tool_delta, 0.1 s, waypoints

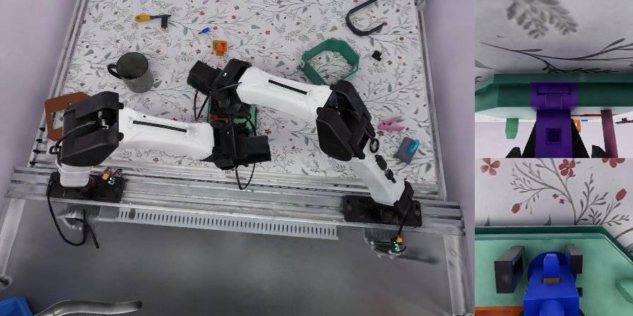R -13 814 405, 1 97 25, 100 0 -4, 30. L -17 793 346, 2 71 71, -100 -1 4, 47. Camera 854, 0 95 31, 100 -1 0

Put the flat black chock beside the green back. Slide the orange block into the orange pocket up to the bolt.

R499501492501501500501 L500500500501499500501
